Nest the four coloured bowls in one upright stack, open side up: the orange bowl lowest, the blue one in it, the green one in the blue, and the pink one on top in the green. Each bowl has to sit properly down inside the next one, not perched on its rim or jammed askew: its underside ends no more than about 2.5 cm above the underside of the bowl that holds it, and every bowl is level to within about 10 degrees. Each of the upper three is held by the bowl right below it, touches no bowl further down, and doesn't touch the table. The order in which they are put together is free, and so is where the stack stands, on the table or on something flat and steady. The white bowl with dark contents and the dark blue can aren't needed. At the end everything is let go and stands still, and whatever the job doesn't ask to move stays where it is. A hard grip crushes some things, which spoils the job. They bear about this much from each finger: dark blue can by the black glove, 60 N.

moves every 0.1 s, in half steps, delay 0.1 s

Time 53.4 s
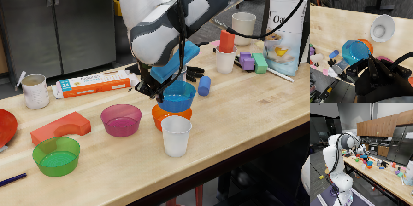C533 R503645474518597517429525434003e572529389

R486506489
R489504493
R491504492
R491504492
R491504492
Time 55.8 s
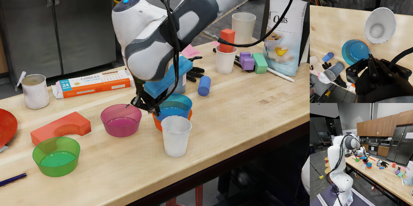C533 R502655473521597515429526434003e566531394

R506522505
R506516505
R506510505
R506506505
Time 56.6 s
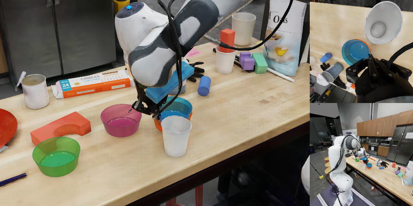C533 R502658474519597516429525434003e566531395

R503498497
R503496497
R503496497
R502498499
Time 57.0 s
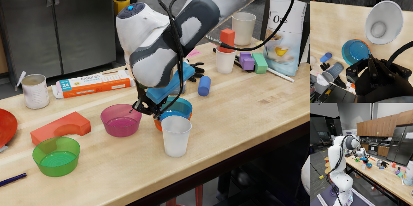C533 R502658473518597517429525434003e566531395

R502498499
hold
hold
R500496500500500500540
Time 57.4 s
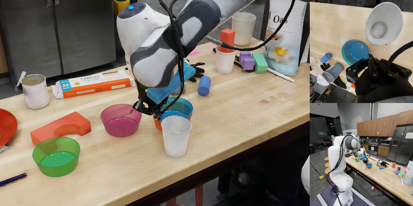C533 R503658473518597517429525434003e567531395

R500496500500500500540
R498478499500500500540
R497460497498500501540
R471442479498500499540
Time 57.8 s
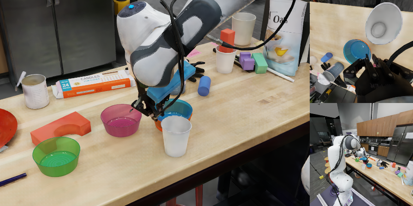C533 R502656474518597518429525434031e567531394

R445430462498500499539
R421442444495500497530
R405458433493500498522
R402476431493502498513
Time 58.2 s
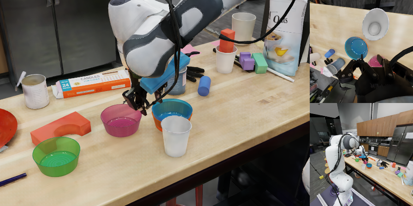C533 R495647469518596520430527434065e568530391

R426492449491502498505
R425502453491504498500
R422508455491504498500
R409510448491504498500
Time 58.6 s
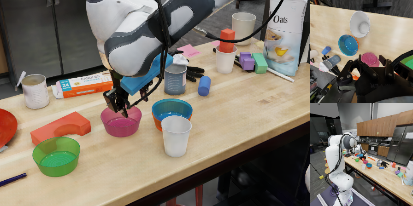C533 R486644463517596521430527434070e566530390

R424512454491504497500
R419512451491504497500
R416512450491504497500
R406512445491504497500
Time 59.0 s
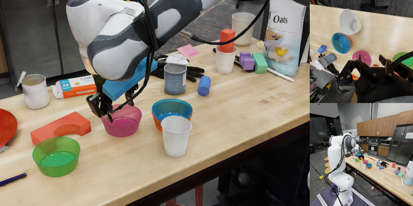C533 R476644457517596520430526434070e562532391

R422512455491504497500
R419514451491502497500
R416514450491502497500
R406514445491504497500
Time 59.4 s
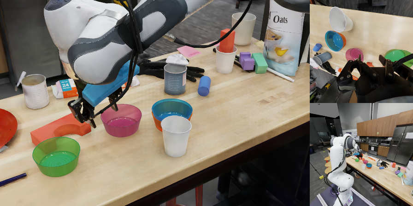C533 R466644451517597520430526434070e557534392

R424514454493504496500
R421514451493504496500
R416514450493502496500
R409514446493502496500
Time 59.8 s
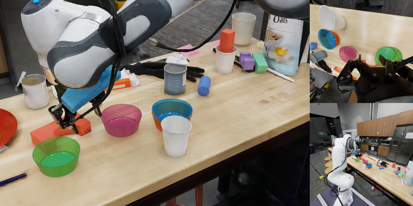C533 R456644444516597520429525434070e551537393

R424514456493502496500
R421518453494502495500
R419520451494502493500
R409520446494502493500
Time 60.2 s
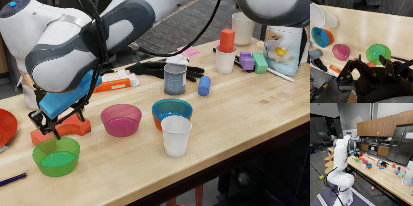C533 R446644438516597519429525434070e545540394

R425520458494502493500
R425528458496502495500
R428534463496502495500
R430534462496502495500
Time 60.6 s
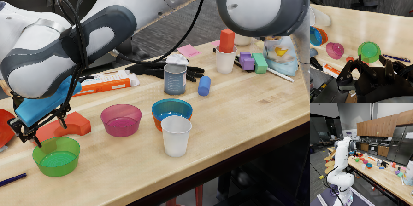C533 R437646432516597518429524434070e539545394

R434534461496502495500
R445530469496502495500
R458534477496502493500
R470538484496502493500
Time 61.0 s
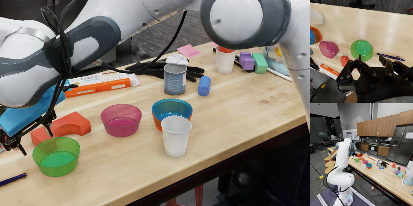C533 R429648428516597518429524434070e534550394

R478538488496502495500
R482538489496500495500
R482536489496500495500
R481536487
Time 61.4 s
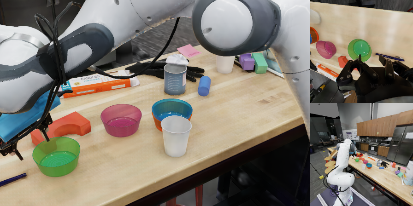C533 R428651428517597518429524434070e531552395

R481536485
R483534486
R483528486
R484522488
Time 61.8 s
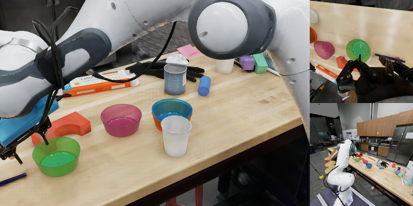C533 R427654428518597517429525434070e530554395

R484518490
R486518489
R488518489
R491518490
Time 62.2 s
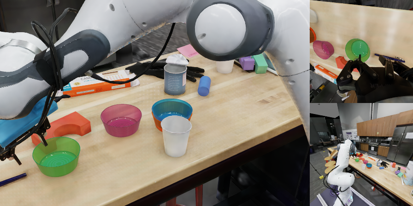C533 R426654427517597517429524434070e529555395

R493514492
R499506496
hold
R502494499
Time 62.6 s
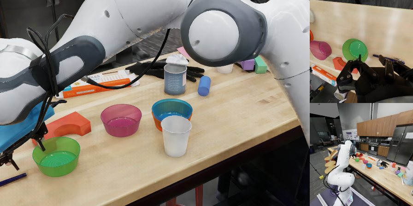C533 R425657426519597516429525434070e527557395

R504494499
R504496499
R504498499
R504498499
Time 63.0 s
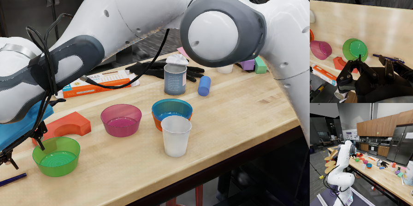C533 R425656426519597516429525434070e527557395

R504498499
R504498499
R504498499
R504498499
R504500499
R504500499
R504500499
R504500499
R504500499
R504500499
R504498499
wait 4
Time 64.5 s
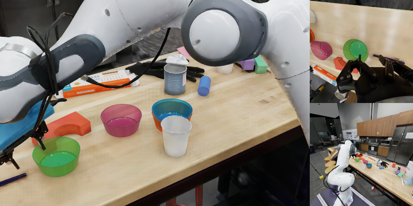C533 R426656426519597517429525434070e527557395

hold
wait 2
R506526507500500500460
R515550514500500500460
R513548515501500502460
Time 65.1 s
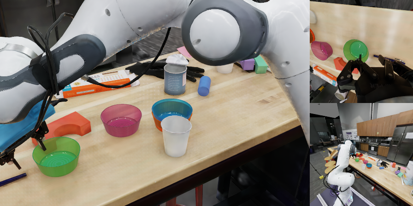C533 R427657426520597516429525434058e528556396

R506536513501500502460
R499520511501500504460
R492508507503500503460
R491504505503500503469
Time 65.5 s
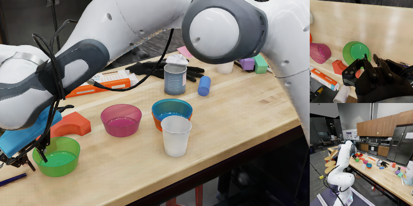C533 R429662428520597515429525434022e528556397

R491504505502500501478
R493504504502500501487
R495504504
R495504504
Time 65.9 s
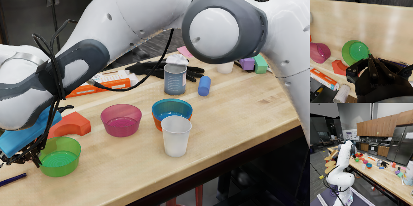C533 R428662428519597515429524434003e528556397

R495504504
R495480504
R495456504
R503418511
R516386520
R551374543
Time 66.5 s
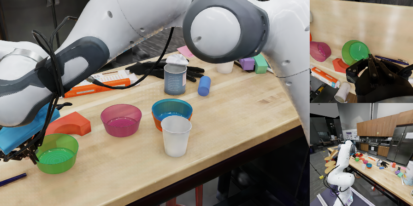C533 R427656429517597517428524435003e530554396

R577376562
R595410572496498495497
R605444571494498493497
R606472560492496494497
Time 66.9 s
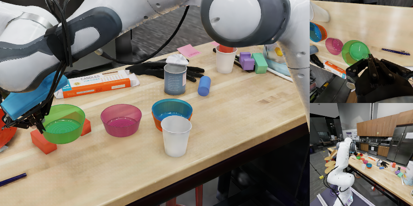C533 R435640440517597520427526436003e537548396

R579488535490496495497
R574492530491496498497
R574494530492496500497
R582492538494496500497
